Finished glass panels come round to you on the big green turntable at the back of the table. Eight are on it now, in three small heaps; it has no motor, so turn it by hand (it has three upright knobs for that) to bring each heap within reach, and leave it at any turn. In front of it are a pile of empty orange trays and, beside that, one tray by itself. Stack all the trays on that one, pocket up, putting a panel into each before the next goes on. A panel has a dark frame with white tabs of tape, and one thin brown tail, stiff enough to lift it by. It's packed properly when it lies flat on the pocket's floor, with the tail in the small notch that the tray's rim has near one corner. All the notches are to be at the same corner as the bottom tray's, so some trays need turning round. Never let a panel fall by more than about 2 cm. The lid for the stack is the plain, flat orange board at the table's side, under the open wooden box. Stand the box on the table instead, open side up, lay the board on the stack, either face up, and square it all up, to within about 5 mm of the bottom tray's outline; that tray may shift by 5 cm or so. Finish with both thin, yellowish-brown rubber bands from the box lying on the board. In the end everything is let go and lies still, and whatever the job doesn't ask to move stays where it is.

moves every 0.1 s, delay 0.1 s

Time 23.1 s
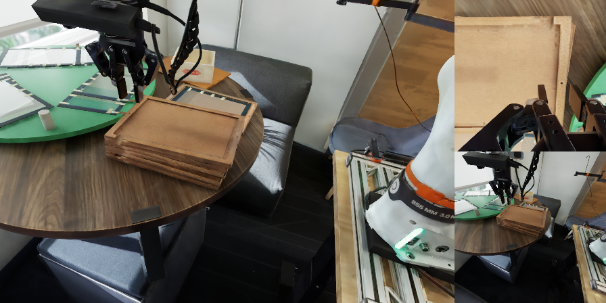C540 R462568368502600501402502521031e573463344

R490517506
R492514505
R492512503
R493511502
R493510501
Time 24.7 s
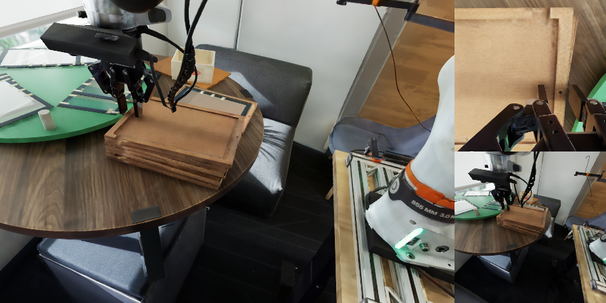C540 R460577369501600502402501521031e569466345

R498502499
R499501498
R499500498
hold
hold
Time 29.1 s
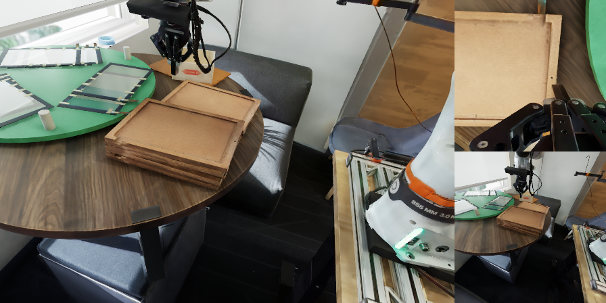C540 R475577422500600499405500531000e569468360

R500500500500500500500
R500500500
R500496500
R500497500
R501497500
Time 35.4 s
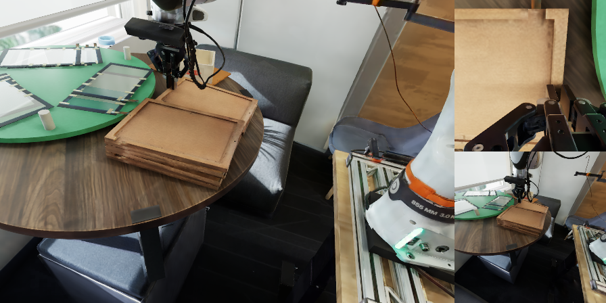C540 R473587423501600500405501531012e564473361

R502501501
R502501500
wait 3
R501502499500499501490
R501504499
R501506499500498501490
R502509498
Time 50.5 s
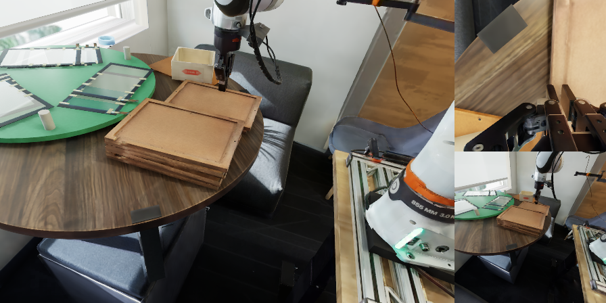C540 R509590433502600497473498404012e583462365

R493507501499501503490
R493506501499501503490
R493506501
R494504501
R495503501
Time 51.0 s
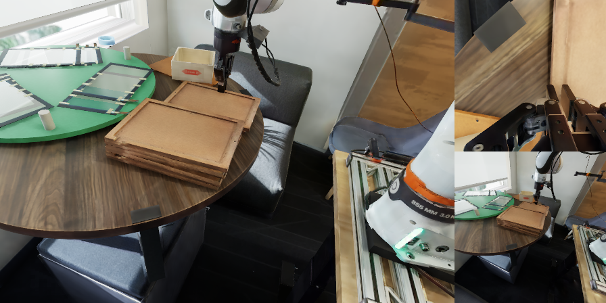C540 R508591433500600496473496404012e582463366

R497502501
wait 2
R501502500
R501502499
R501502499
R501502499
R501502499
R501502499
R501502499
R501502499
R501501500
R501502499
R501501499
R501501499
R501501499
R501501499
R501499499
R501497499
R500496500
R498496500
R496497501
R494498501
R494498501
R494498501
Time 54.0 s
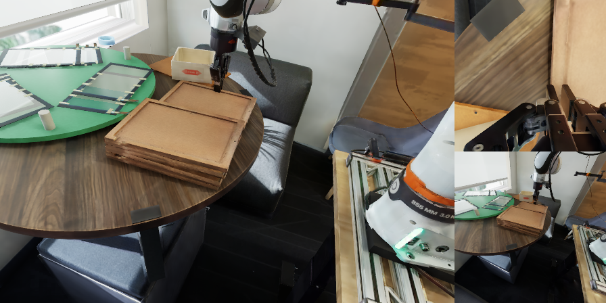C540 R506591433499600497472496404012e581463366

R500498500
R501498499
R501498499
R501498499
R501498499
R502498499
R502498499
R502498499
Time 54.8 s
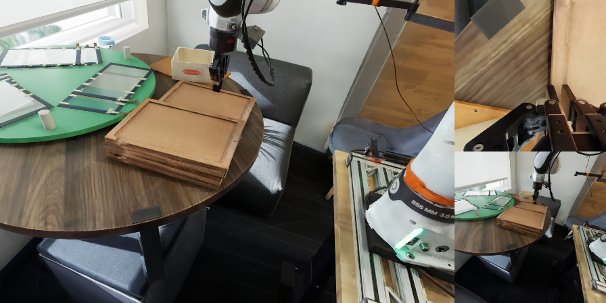C540 R505591433499600496472496404012e581464367

R502498499
R502498499
R501498499
R501498500
R501498500
R501498500
R501498500
R501498500
R501498500
R501498500
R501496500
R501495501
R501493501
R501491500
R501489501
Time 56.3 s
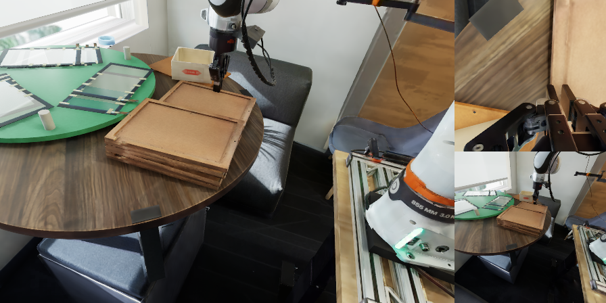C540 R506591433500600496472496404012e581464366

R500487501
R498488501
R495489501
R493490502
R492491502501501501490
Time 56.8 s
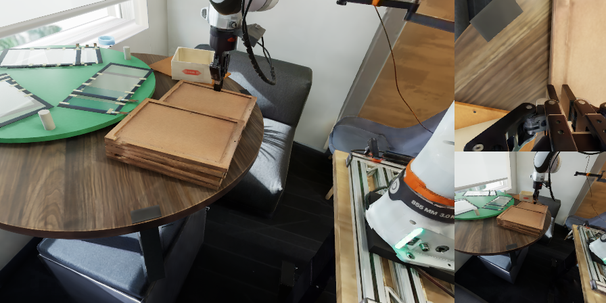C540 R506590433500600496473496404012e581463366

R493492502
R494493503
R496493503
R497494503
R497494503
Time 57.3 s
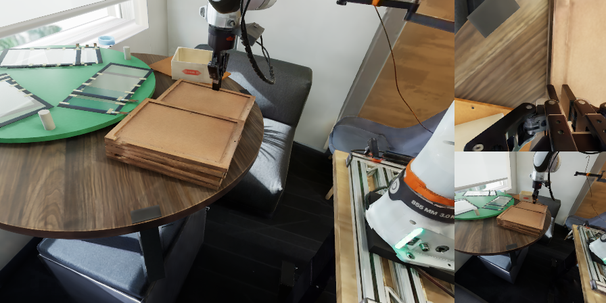C540 R504589433500600496472496404012e581463366

R497494503
R497494503
R498495502
R499497501
hold
hold
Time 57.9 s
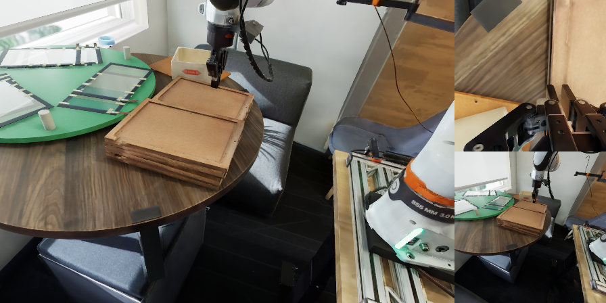C540 R504588433499600496472496404012e581463366

hold
R501502499
R501503499
R502505499
R502506499
R502507499
R502508499
R501509499
R501509499
R501509500
R500508500
R500508500
R500508500
R500508500
R499507501
R498505502
R497503502
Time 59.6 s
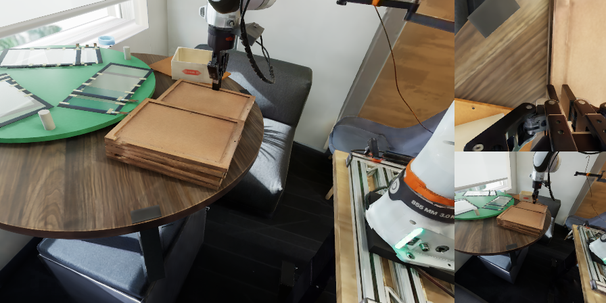C540 R504590433500600496472496404012e581464366

R498501502
hold
hold
hold
hold
R499499499500500501518
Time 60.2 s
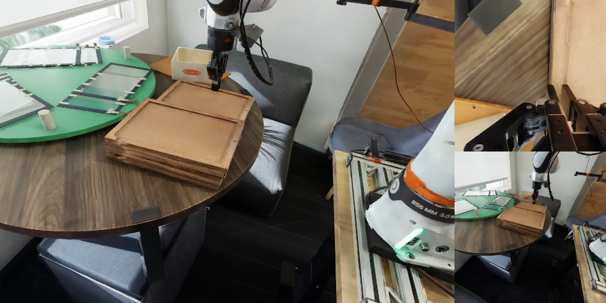C540 R504590433500600496472497404012e580464366

R499499499500500501518
R500499499500500500518
R501501498499500500510
R502503498
R503505497
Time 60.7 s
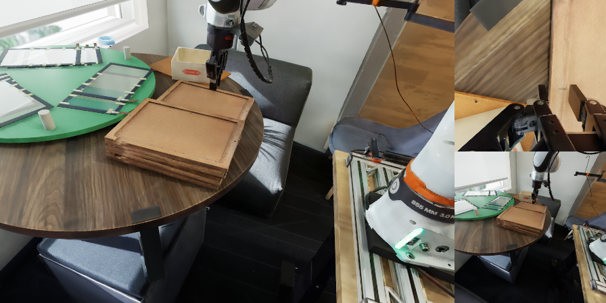C540 R503589434498600497472497404030e581463366

R503505497
R502505497
R501504498
R500503499
hold
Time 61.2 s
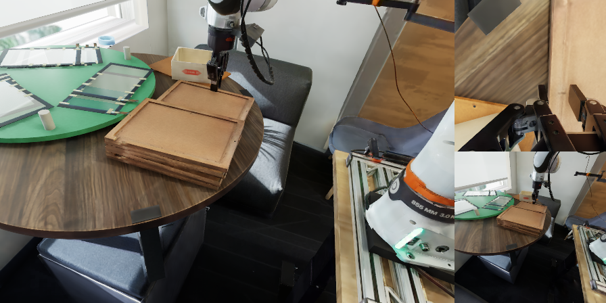C540 R504590433499600497471496404030e581463366

hold
R500494501
R500486501
R499467500
R498448500
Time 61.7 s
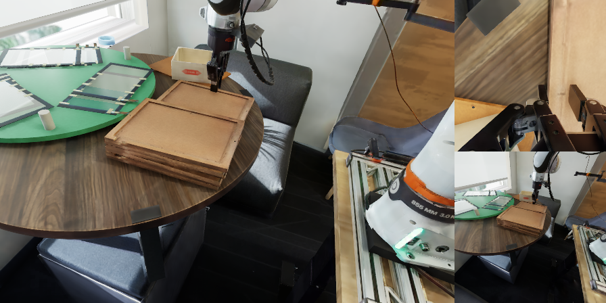C540 R504587433499600496472496404030e582463365

R483443490501498500500
R469445480501497500500
R452463468502496499500
R440480460503496498500
R433493458503496497495
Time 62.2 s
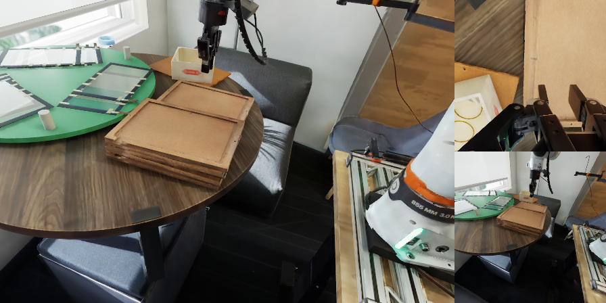C540 R489572422496600495477494403029e581462362

R431500461504496496495
R430503466504496496495
R429504469505496496500
R431503472505496496500
R433502474505497496500
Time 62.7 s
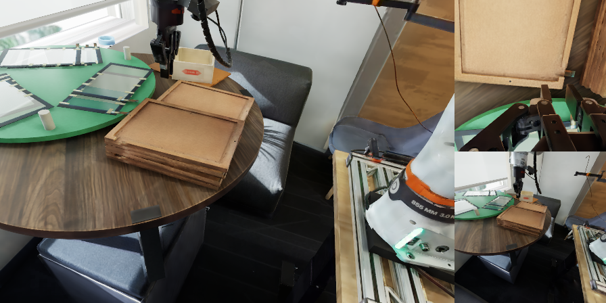C540 R467572405498600496484495401023e572467360

R446501483505498497500
R459501491505499497500
R475501501505500497500
R487500507504501497500
R493499509504502498500
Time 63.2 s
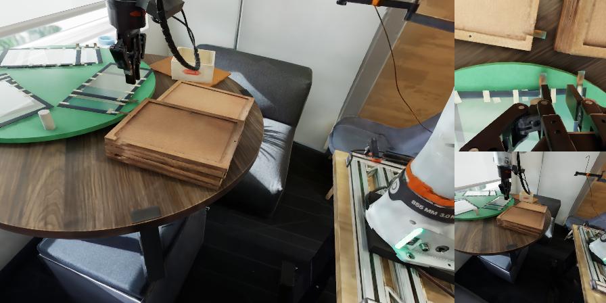C540 R453573398499600497488496401023e563473360

R496498508504502498500
R498498507504502498500
R499498507504502498500
R499499506503502498500
R499500503502501499500
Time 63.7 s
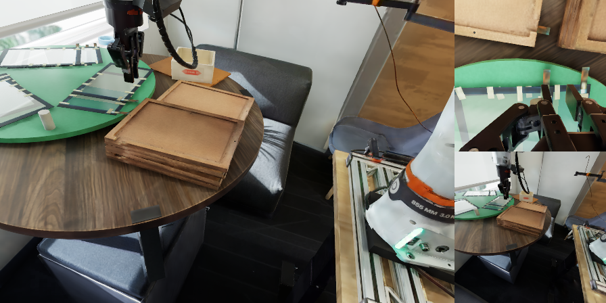C540 R453572400500600499487499401023e562474360

hold
hold
hold
hold
hold
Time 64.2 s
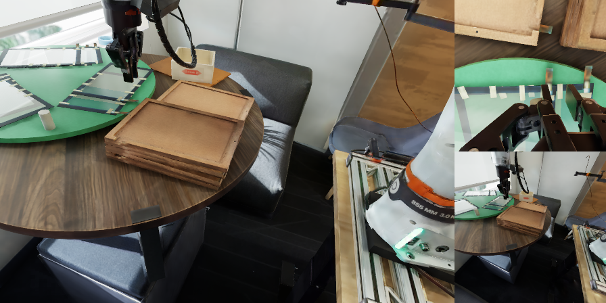C540 R452573400500600500487500401023e561475360

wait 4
R500505499
R501511499
R501521499
R501528499
R500529500501499501500
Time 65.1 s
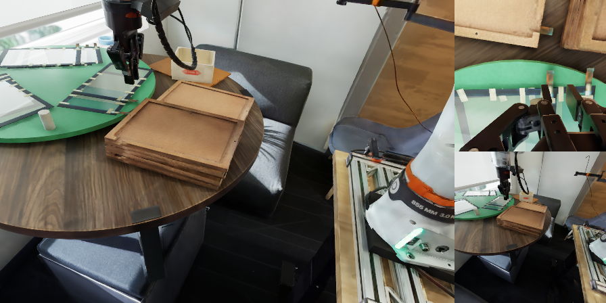C540 R453577400502600499487500401023e560476361

R499528500
R499523500
R499518501
R500515501
R500513501
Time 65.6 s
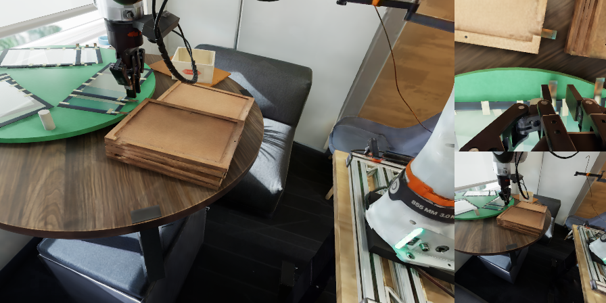C540 R453584400502600500487500401023e558478361

R500512501
R499512501
R499512501
R499511501
R499509501
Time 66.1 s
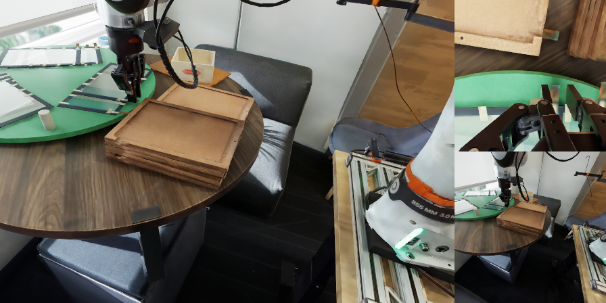C540 R453587400502600500487500401023e558479361

R500506501
R500504501
R500503501
R501503500
R502502500
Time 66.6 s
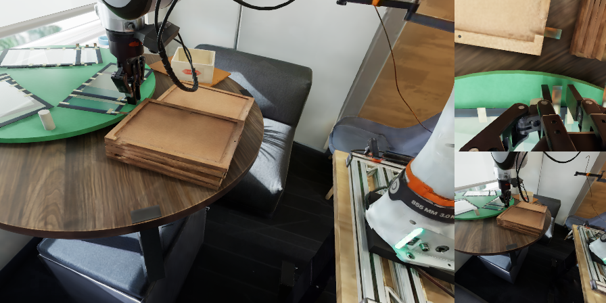C540 R452589400500600500487500401023e557479362

R502500500
R502498500
R502498499
R502498499
R502498499
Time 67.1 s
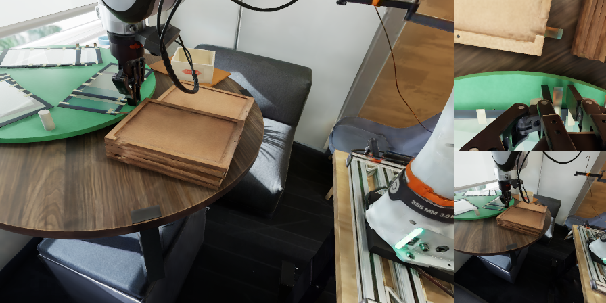C540 R452589400500600501487501401023e558479361

R501498500
R500498500
hold
hold
hold
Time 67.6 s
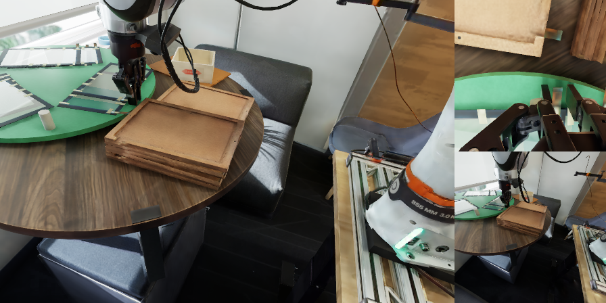C540 R453588400500600501487501401023e558479361

hold
R500500500499499499476
R500500500499499499476
R500500500499500499479
R500500500499500499488
R500500500499500499492
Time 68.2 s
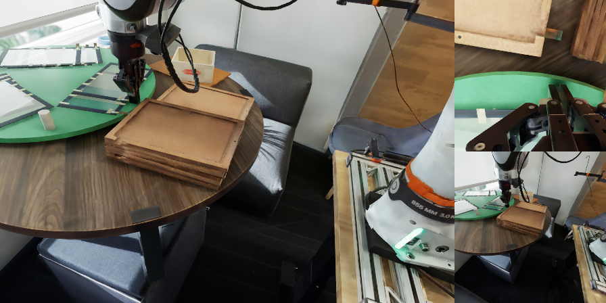C540 R453588400500600501488501401008e558479361

R500500500499500499492
R500500500499500499492
hold
hold
hold
R498502500
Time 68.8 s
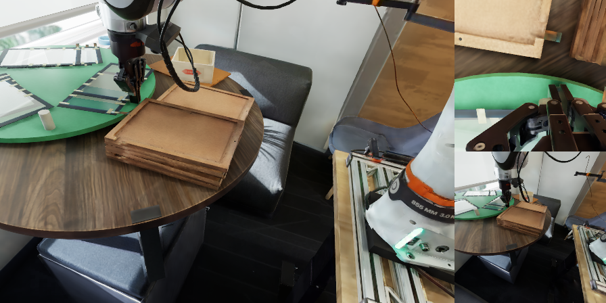C540 R453588400501600500488500401008e558479361

R498494500
R498486500
R497467500
R498450500
R503443500500509501492
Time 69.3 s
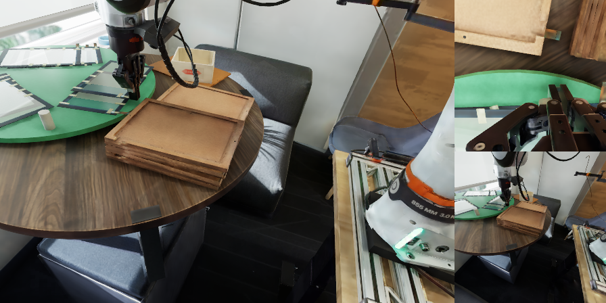C540 R452580401502600500487500401008e559477361

R508443499500519502492
R515459499500531502492
R519476497500539501492
R522491496500544501492
R524499494499547500492
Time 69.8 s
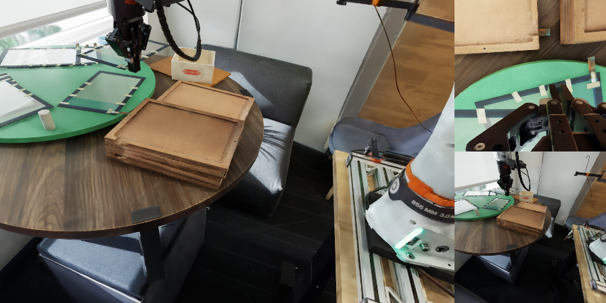C540 R455567403501600501456501410008e564473359

R525501493499549501492
R525499494500549502492
R524498495501549502492
R523497495501549503492
R523497495501550503492
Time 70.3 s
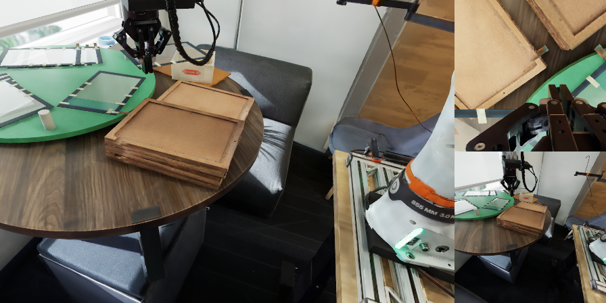C540 R463568404504600500413503451008e567469357

R523498495501550504492
R522500495501549504492
R522501494501548504492
R519513494501542504492
R517523493500537504492
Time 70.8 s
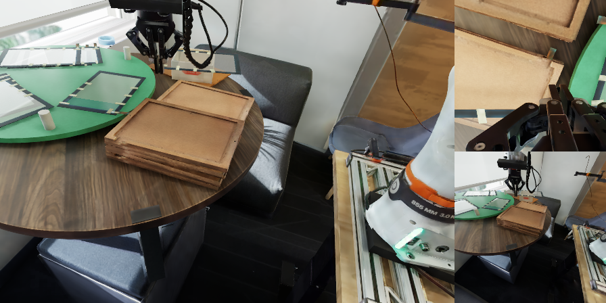C540 R470569405504600501400504507008e570466355

R512529493500525504492
R508530493500516503492
R504520493500509503492
R500512494500506503492
R498505495500504504492
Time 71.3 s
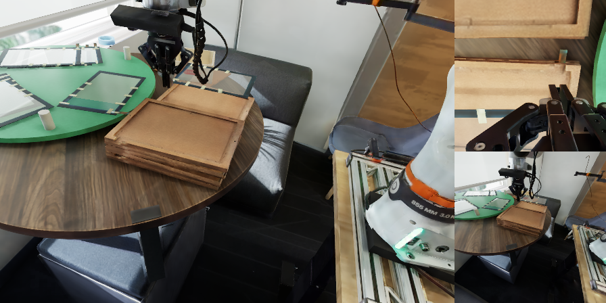C540 R474577404504600500403504526008e571465354

R497503496501504504492
R497502496501504504492
R498502496501503503492
R499501496500502502492
R501500497
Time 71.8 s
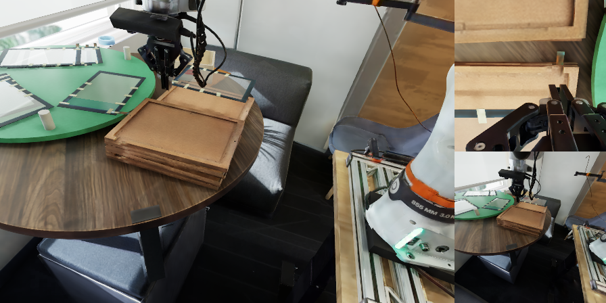C540 R473578404502600500404501528008e571465354

R501498498
R502497499
R502497499
R501498499
hold
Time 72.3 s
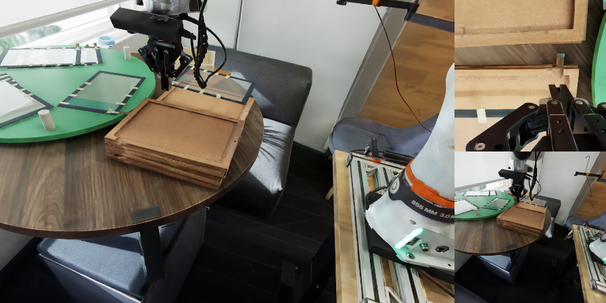C540 R473578403500600500404500529008e571465354

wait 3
R496507497
R493514495
R490520493
R488524493
R487524494
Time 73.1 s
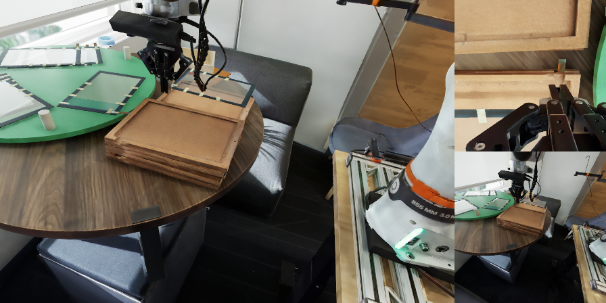C540 R472581401501600500404501528008e571466353

R488522496
R489518498
R489514499
R490513500
R491513501
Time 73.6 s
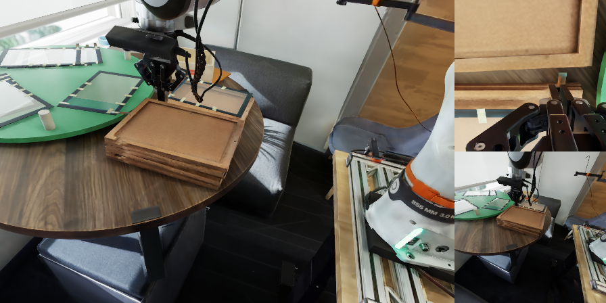C540 R471586399501600500404501528008e568467353

R491514501
R492513501
R492511501
R492508501
R492506502
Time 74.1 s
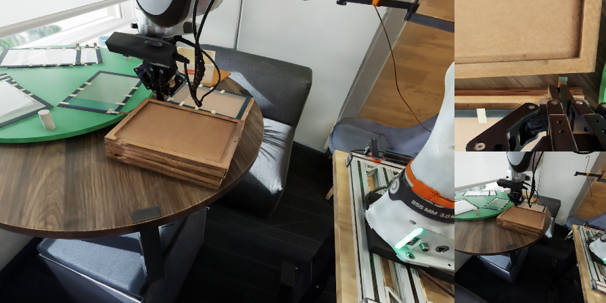C540 R471588399501600500404501528008e567468353

R492505502
R492505502
R493505502
R494504502
R496502502
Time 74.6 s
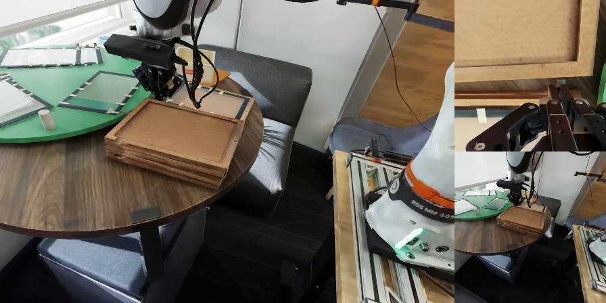C540 R469590399501600500404501528008e566469353

R498500502
hold
hold
hold
R502499499
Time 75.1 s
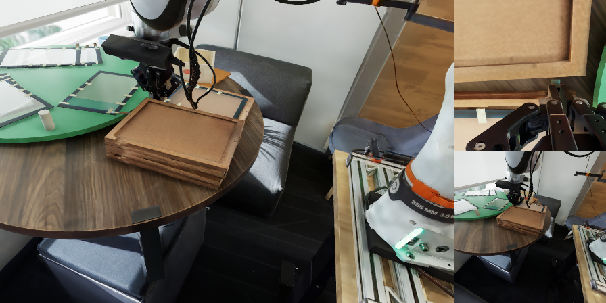C540 R468590399501600500404500529008e565470354

R502499499
R502499499
R502499499
R502499499
R502499499
R502499499
R502499499
R502499499
R502499499
R502499499
R502499499
R502499499
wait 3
R501499500500500499514
R501499500500500499514
R500499500500500500514
R499500501500500500506
